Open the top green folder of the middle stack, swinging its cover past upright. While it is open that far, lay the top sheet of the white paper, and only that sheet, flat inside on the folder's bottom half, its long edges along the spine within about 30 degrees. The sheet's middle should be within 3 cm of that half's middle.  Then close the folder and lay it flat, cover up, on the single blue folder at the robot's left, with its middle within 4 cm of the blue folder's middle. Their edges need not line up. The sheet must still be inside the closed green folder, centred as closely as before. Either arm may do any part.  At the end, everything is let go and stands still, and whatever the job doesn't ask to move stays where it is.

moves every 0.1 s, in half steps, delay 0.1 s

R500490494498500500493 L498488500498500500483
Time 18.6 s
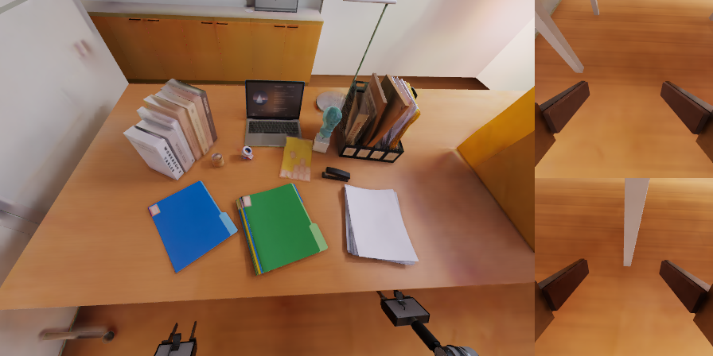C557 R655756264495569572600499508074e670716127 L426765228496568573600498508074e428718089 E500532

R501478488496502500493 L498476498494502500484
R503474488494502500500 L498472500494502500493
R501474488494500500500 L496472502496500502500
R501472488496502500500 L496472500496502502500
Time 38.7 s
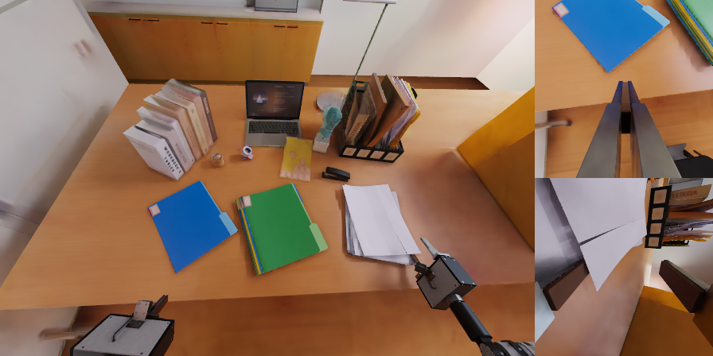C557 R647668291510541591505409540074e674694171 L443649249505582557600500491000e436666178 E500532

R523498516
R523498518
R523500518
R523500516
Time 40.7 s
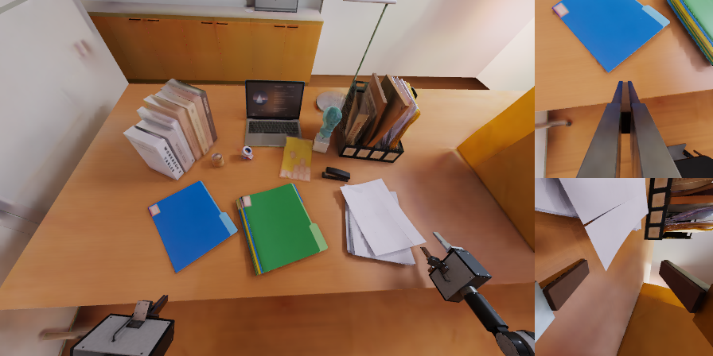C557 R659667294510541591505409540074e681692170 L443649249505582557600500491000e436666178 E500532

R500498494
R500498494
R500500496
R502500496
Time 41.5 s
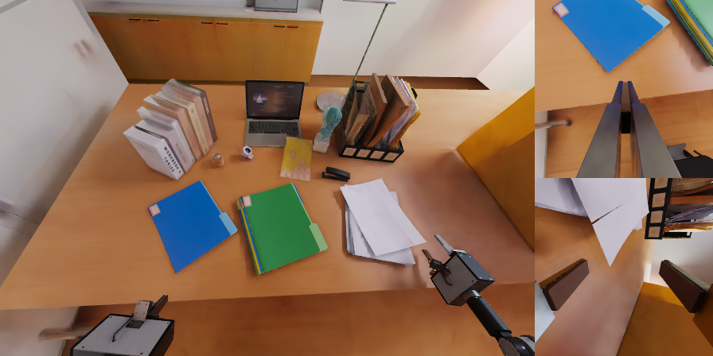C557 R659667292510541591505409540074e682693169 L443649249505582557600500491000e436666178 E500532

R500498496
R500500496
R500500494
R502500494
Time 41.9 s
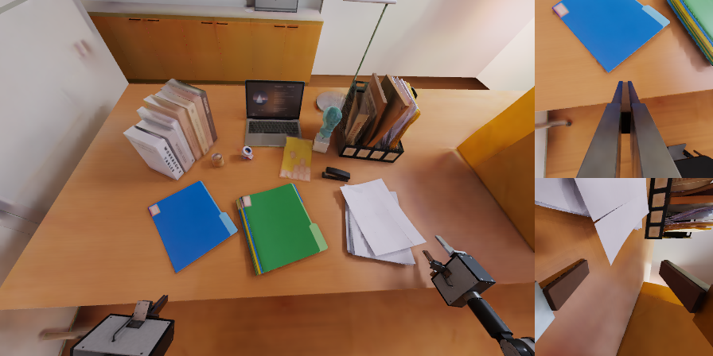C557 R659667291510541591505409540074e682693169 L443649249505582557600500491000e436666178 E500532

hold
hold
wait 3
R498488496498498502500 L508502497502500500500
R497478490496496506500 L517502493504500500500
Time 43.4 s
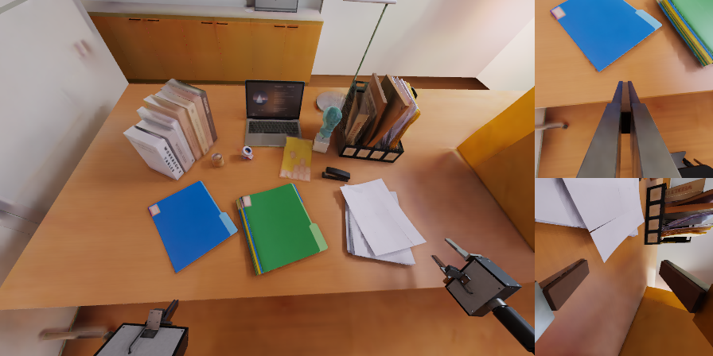C557 R657657285500547588510412547074e683688174 L451650246503579562600501494000e440671175 E500532

R491474487496496506500 L519504493
R491474487497494508500 L519506491504498500500
R491474489497494508500 L519504491506498500500
R494484494 L512504495
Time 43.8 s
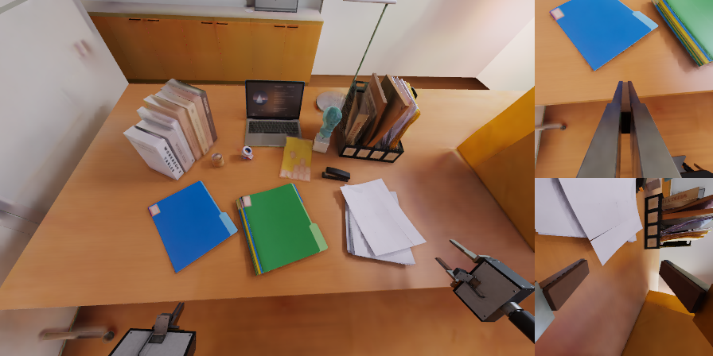C557 R655652283494550587513414550074e683685177 L455651245502576565600501496000e441674174 E500532

R489488493496498504500 L514504495502498500500
R481490490491496507500 L521504494504498500500e494508496
R477486490491496507500 L523504492504498498500e492510493
R477484490491496507500 L521506492504498500500
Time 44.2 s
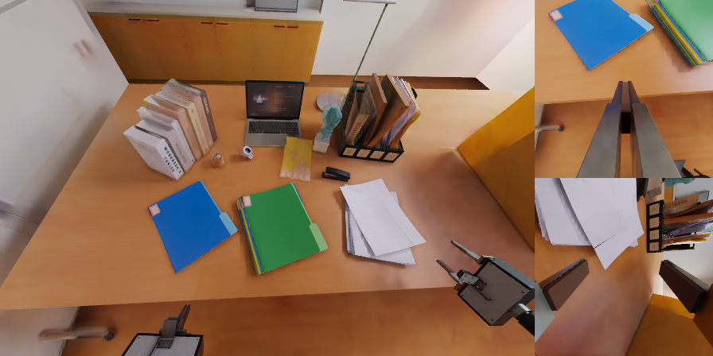C557 R652650281490554584515418555074e681682180 L459652244501575567600501498000e442676172 E500532

R477484490491494509500 L523506492506498500500
R485490493494496506500e475490514 L515504493
R482494495494498504500e471494512 L514504495502498500500
R475496492494496506500 L519504493504498500500
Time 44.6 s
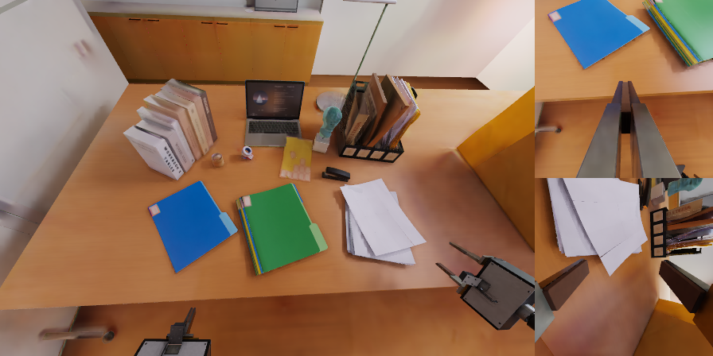C557 R648648279485558580517422560074e677679184 L463653242500572569600501499000e442678171 E500532

R473494492493496508500 L521504492e492506495
R473496492491496507500 L519504493504498500500e490506497
R473496492491496507500 L517504493506498500500
R473494492491498507500 L519506491504498500500
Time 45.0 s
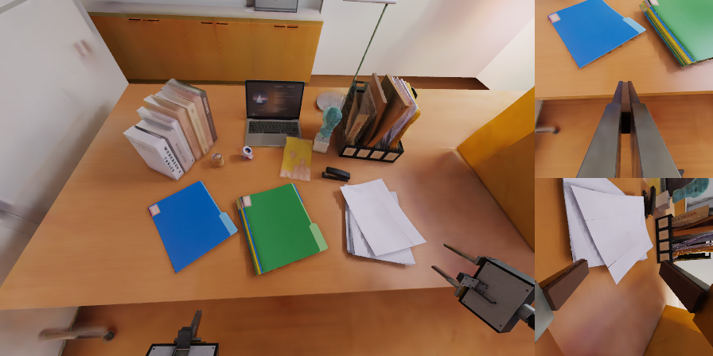C557 R642647277480562576520427565074e672676187 L467654241499570572600501500000e443679170 E500532

R473496492491496507500e467488511 L519504493504498500500
R473496492491496507500e465490511 L521504494504498500500
R471496490491496507500 L521506492504498500500
R473494492492496505500 L521504492504498500500
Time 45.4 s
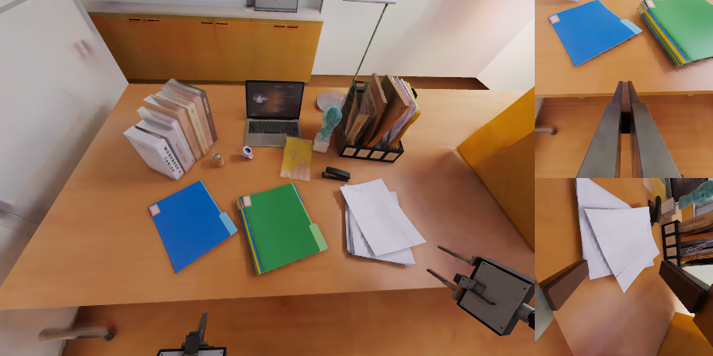C557 R636647275475566571522432570074e667674189 L471655239497568574600502502000e446682168 E500532

R473496492492496505500 L521506492504498498500e529514486
R473496492491496507500 L519504493
R473496492491496507500 L523506492502498498500e509508493
R473496490491496507500 L521504492504498500500e498506496
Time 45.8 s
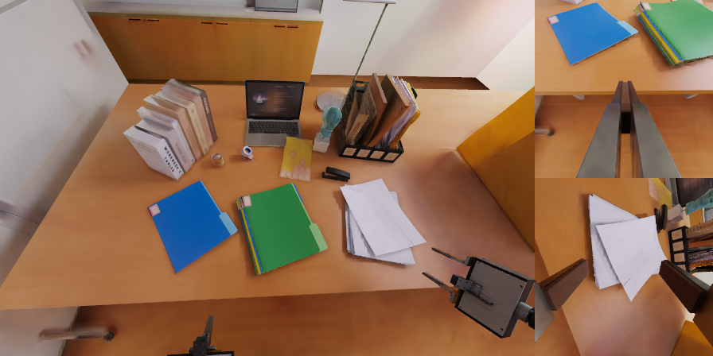C557 R631646273469569566523438575074e662671191 L475655238497566575600501504000e453685164 E500532

R473498490491496507500e467492505 L519506493506498502500
R473498492493496508500e465492505 L519506493
R471498492493496508500 L519506491504498500500e486502501
R471498492492498505500 L521504492e480500504
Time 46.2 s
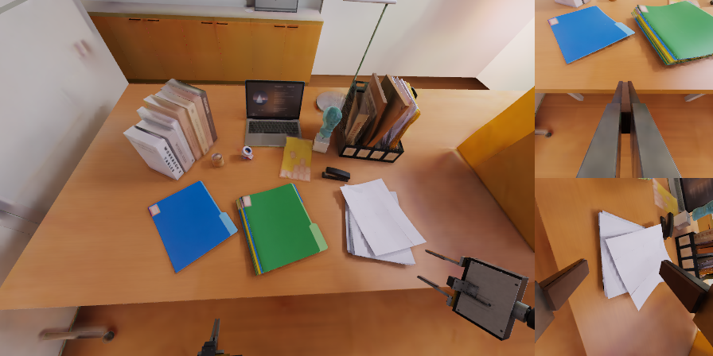C557 R625646271464571561524444580074e657669192 L479657236495563578600501506000e453686163 E500532

R482498495494498504500 L510502497
R484498495496498504500 L510502497504498500500
R477500492494496506500 L517502493
R471500490491496507500 L519504491504498500500e494500500
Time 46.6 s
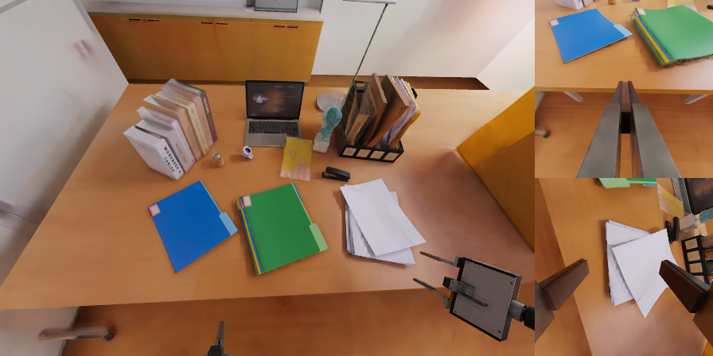C557 R621646269460573556524449583074e654668193 L482657235494561579600501507000e452687163 E500532

R473500490491496507500 L519504493e492502501
R473500492491496507500 L517504493504498500500
R473500492491496507500e470490502 L519504493506498500500
R482498495496498504500e474494500 L512504495
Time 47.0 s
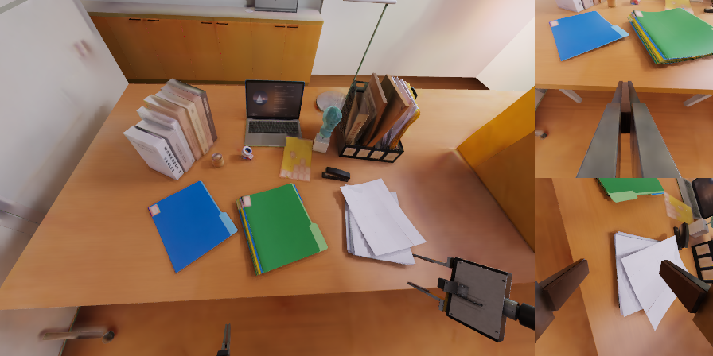C557 R615646267455574550524456587074e650666194 L486658233492558581600501508000e452687163 E500532

R480500494496498502495 L510504495502498500500
R477502490494498500495 L514504495
R473502490492498499500 L516504495502498498500
R473502492492498501500 L517502493504498498500
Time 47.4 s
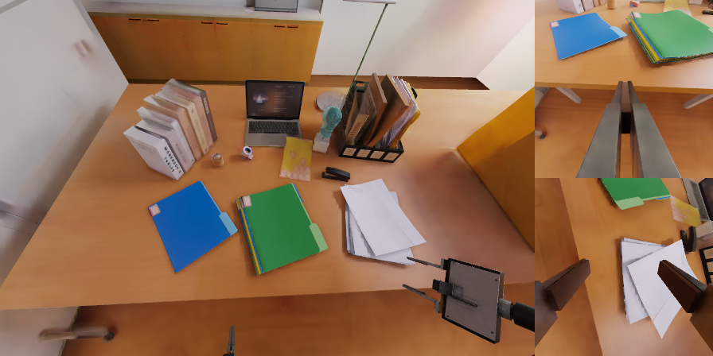C557 R610646265454576546523460589070e646665194 L489659233491557582599501510000e454688162 E500532

R473502492494498502500 L517504493
R473502490494498500500 L517504493504498500500
R473502490492498499500 L517504493
R482500495 L510502497
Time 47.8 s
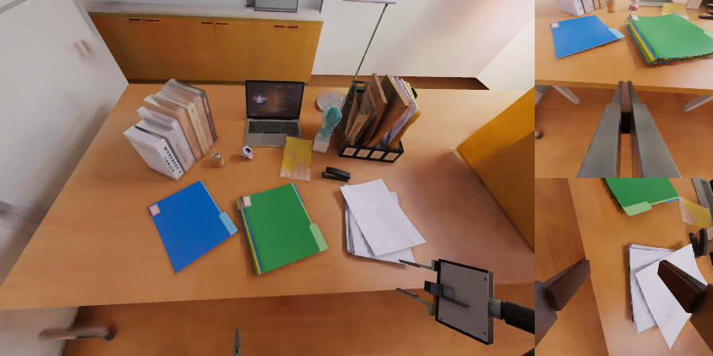C557 R605647264453578542522464591070e643663194 L492659231491555583599500511000e455689160 E500532

R482502495496498500493 L510502497502498500500
R477504492494498500493 L514504495504498500500
R475504490494498500500 L517504493
R475504490494498500500e472492498 L517504493504498500500e521510484
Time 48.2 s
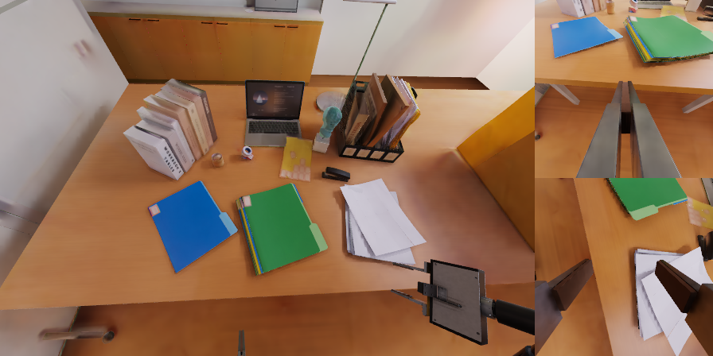C557 R601647262453579538521468592065e640662194 L495660230490553584599500512000e457690159 E500532

R473506490494498500500e470492498 L517502493e522512480
R471504490494496500500 L517504493502498500500
R473504492492498499500 L516504495504498500500
R480502494 L512504495
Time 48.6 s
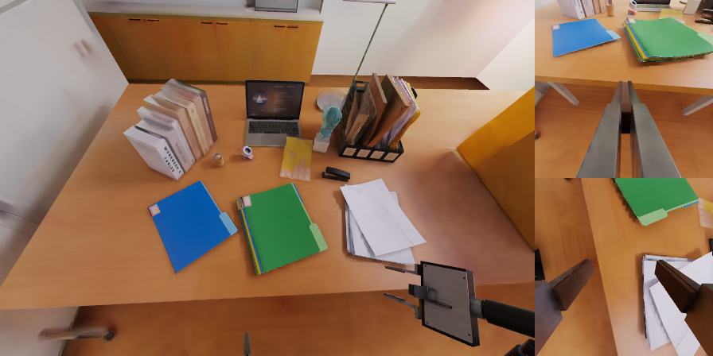C557 R595649260452582533519473594064e635660194 L498660229488550586599500514000e460691157 E500532

R481504492496498500493 L504502496
R477506490494498498493
R473506490492498497500 Le511506489
R473506490494498500500 Le513508487
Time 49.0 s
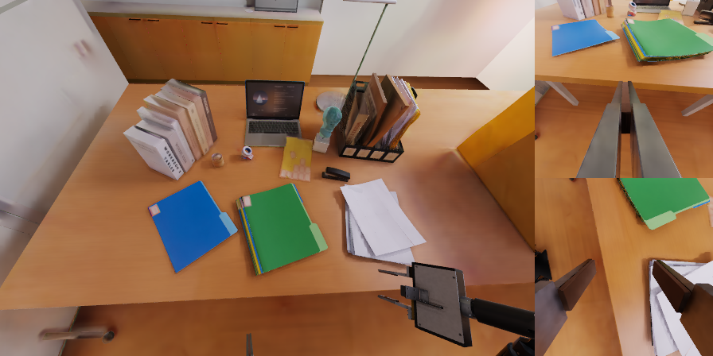C557 R590650258453583529518477596058e632659194 L499661229488550586599500514000e461692156 E500532

R475506490494498500500
R475506492494498500500
R473506492494498500500
R481504492494498500500
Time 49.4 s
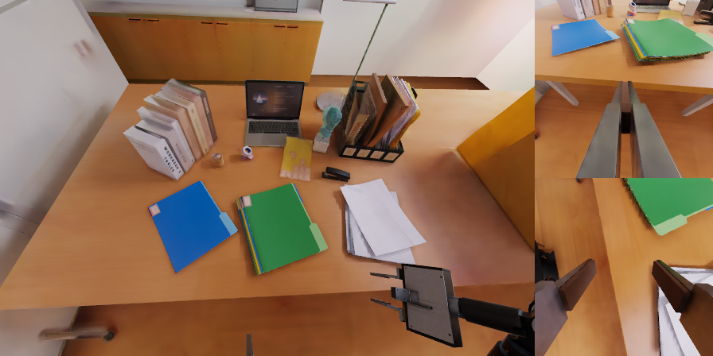C557 R585651256453585524517482597058e629658193 L499661228488550586599500514000e462693155 E500532

R481504492494498500493
R477506492494498500493
R473506490494498498500
R473506490494498498500
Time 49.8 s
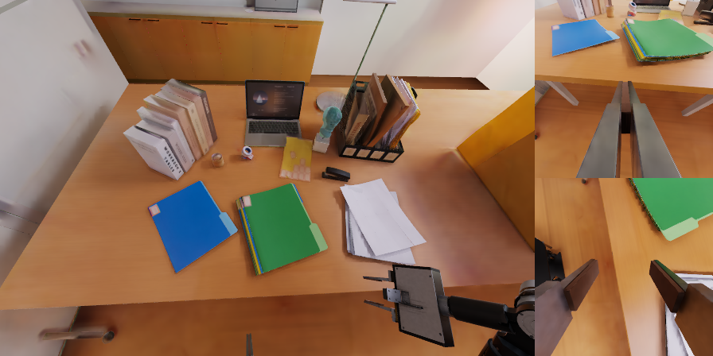C557 R580652254453586520515486598052e626657193 L499661228488550586599500514000e462693155 E500532

R475506490494498500500
R475506490494498500500
R475506492494498500500
R481504492494498500500 Le507504492
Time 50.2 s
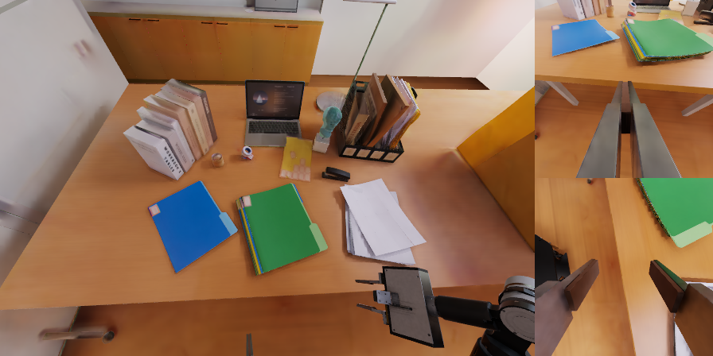C557 R575654253453587516514490598052e623655192 L499661229488550586599500514000e462693155 E500532

R481504492496498500492 Le507504492
R479504492496498500492
R483504493496498500500
R483502493496498500500
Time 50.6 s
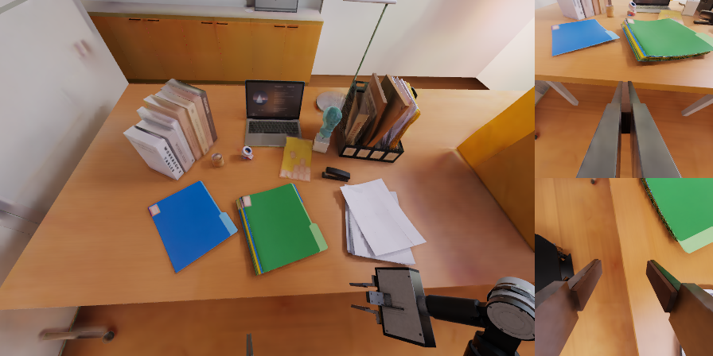C557 R571655251453588512513493599046e615654189 L499661228488550586599500514000e463693154 E500532

R484502495496498500500
R488500495496500500500
R488502495
R488502497496498498500e502494500
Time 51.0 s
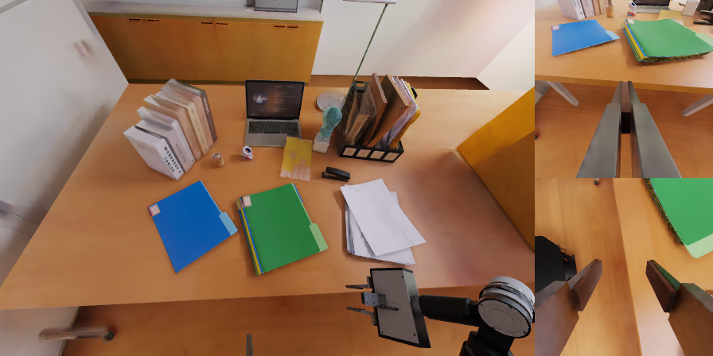C557 R568656250454588510513495599045e613652188 L499661229488550586599500514000e463693153 E500532

R490500497e502494500
R494498498
R492502497
R492502497498500500500
